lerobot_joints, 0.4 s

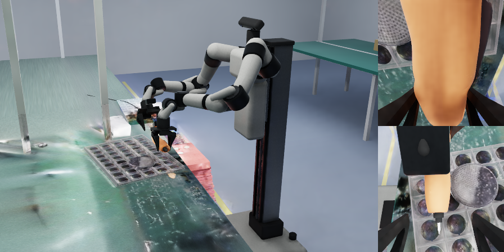R joints -8 40 -11 -122 -5 30 -82, 450 -78 152, 0 72 -70, 100 -1 -2, 70. L joints -47 31 -67 -108 -48 66 -91, 444 88 112, 6 17 -98, -100 2 -6, 48. Camera 916 1698 826, -32 -88 -34, -94 34 0
{"right_j1.pos": -8.0, "right_j2.pos": 39.5, "right_j3.pos": -11.4, "right_j4.pos": -122.3, "right_j5.pos": -5.3, "right_j6.pos": 30.0, "right_j7.pos": -81.5, "right_grip.pos": 77, "left_j1.pos": -46.7, "left_j2.pos": 30.5, "left_j3.pos": -67.1, "left_j4.pos": -107.8, "left_j5.pos": -48.3, "left_j6.pos": 65.7, "left_j7.pos": -91.0, "left_grip.pos": 54}

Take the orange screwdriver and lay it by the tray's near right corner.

{"right_j1.pos": -8.3, "right_j2.pos": 39.6, "right_j3.pos": -11.8, "right_j4.pos": -122.4, "right_j5.pos": -5.2, "right_j6.pos": 30.2, "right_j7.pos": -81.2, "right_grip.pos": 78, "left_j1.pos": -48.4, "left_j2.pos": 30.5, "left_j3.pos": -68.3, "left_j4.pos": -107.2, "left_j5.pos": -45.0, "left_j6.pos": 66.7, "left_j7.pos": -88.6, "left_grip.pos": 6}
